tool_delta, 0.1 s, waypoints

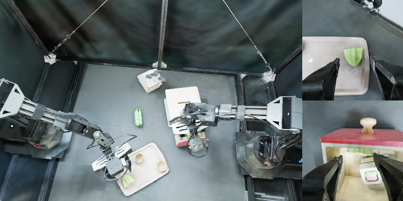R 194 870 241, 24 97 -11, -96 21 -19, 48. L -96 842 68, 37 73 -57, -84 0 -54, 51. Camera 940, 2 91 42, 100 -2 0

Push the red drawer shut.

R498495438481499500499 L500501500499500500499
